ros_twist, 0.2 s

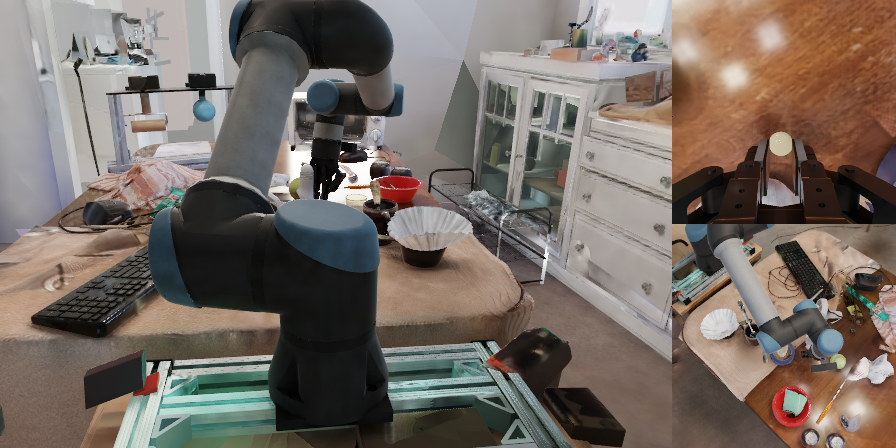R 756 -55 25, -19 16 -97, -64 -77 0, 15. Camera -559 56 440, 93 -11 -34, -12 -99 0

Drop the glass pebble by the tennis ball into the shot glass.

twist: {linear: {x: -0.058, y: -0.064, z: 0.141}, angular: {x: -0.12, y: -0.10, z: -0.23}}
gripper: {position: 0.000}
